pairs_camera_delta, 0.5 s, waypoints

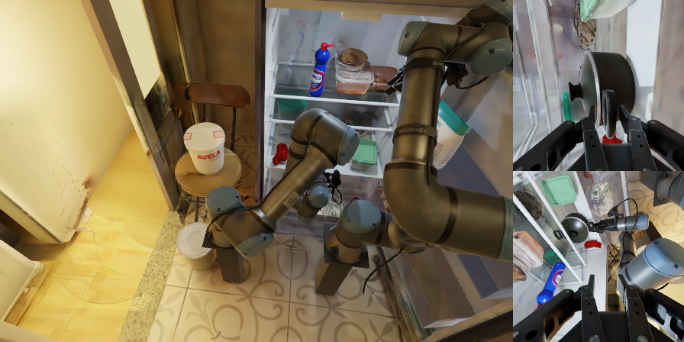R 420 -263 908, -44 34 83, -42 74 -53, 36. L 291 -49 1404, 14 -52 84, -6 85 53, 38. Camera 1384, 0 -64 -77

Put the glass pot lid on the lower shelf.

R: position x=+0 y=+0 z=+0 rotation rx=+0.1 ry=+0.2 rz=-0.1 | L: position x=+6 y=+11 z=-22 rotation rx=-1.9 ry=+5.8 rz=-5.1 grip=+28
